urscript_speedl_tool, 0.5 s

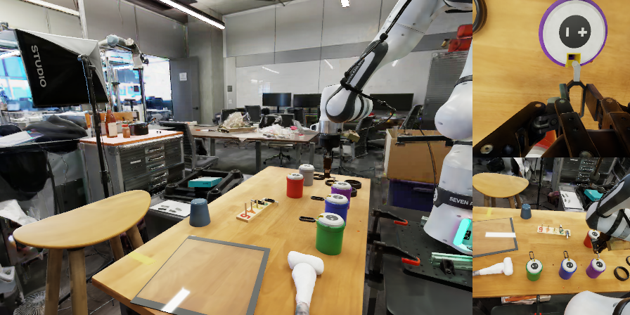R 365 293 931, 0 100 -1, -40 0 -92, 19. Camera 426, 0 23 97, 100 1 0

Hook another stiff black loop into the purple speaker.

speedl(in_tool([-0.001, 0.000, 0.024, 0.00, 0.00, 0.00]), a=5)
rq_move(255)
